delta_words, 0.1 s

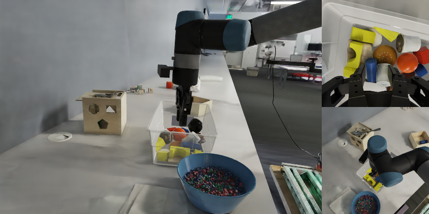R 75 226 639, -1 100 0, -10 0 99, 37. Camera 350, 1 29 96, 100 -5 0

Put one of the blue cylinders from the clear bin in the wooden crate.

R left 15 down 59 away 7 tipaway 0 close 1
